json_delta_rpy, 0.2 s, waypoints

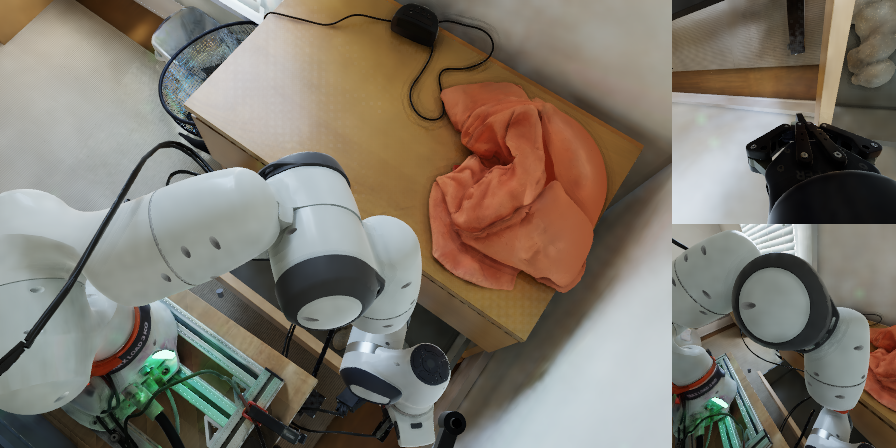R 136 -457 -265, -30 -5 -95, 95 -8 -30, 0. Camera 98 -351 938, 27 19 -94, 57 -82 0

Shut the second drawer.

{"arm": {"position": {"x": 2.4, "y": -7.8, "z": -23.7}, "rotation": {"roll": -0.4, "pitch": 0.7, "yaw": 1.4}}}
